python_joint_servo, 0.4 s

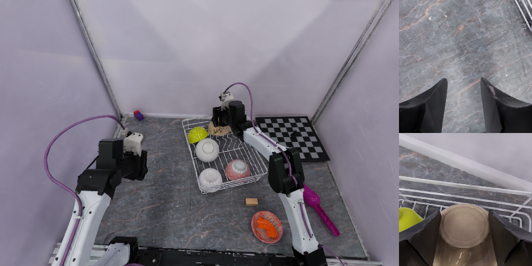R joints 24 142 122 -2 -3 2, 627 -10 144, 82 44 -37, 45 -89 -6, 60. L joints 1 55 60 -49 9 8, 258 285 234, 71 -16 -68, -21 -98 1, 41. Camera -120 47 885, 65 3 -76, 5 -100 0
right.servo_j([0.421, 2.477, 2.134, -0.035, -0.056, 0.031])
right.gripper.move(0.060)
left.servo_j([0.009, 0.952, 1.048, -0.857, 0.160, 0.145])
left.gripper.move(0.041)

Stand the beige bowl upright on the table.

right.servo_j([0.411, 2.337, 2.018, 0.134, -0.011, 0.192])
right.gripper.move(0.042)
left.servo_j([0.128, 1.061, 1.085, -0.660, 0.635, -0.220])
left.gripper.move(0.058)
